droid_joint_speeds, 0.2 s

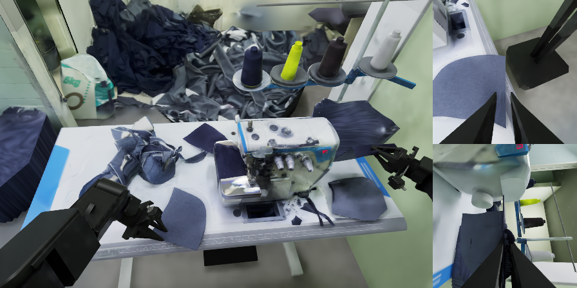R joints -30 48 35 -58 32 -12 -44, 558 -387 186, 78 63 -5, 7 0 100, 8. L joints 53 -40 -74 56 -35 -67 62, 417 266 39, -26 -68 -69, -93 37 -1, 24. Camera 121 178 739, 66 -11 -74, -12 -99 5

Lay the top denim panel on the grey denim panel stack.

[-0.19, -0.19, 0.05, 0.39, 0.08, -0.06, -0.18, 1.00, -0.01, -0.01, 0.02, 0.01, 0.01, 0.02, -0.01, 0.75]
